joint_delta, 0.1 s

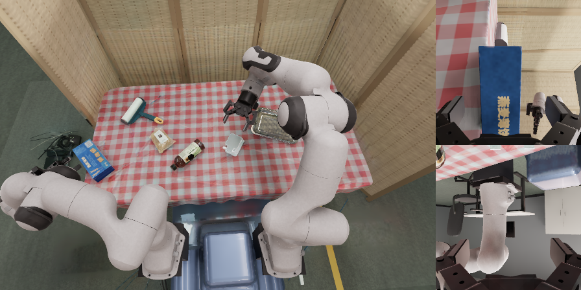R joints -10 38 17 -93 29 68 -11, 430 -60 229, -84 45 -29, -48 -88 0, 85. L joints 71 77 10 -64 -72 64 12, 353 715 29, 69 -73 1, -1 1 100, 85. Camera -136 11 1120, 47 0 -88, -1 -100 0

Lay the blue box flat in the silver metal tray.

R500500500500500500500501 L465472496448501528516501
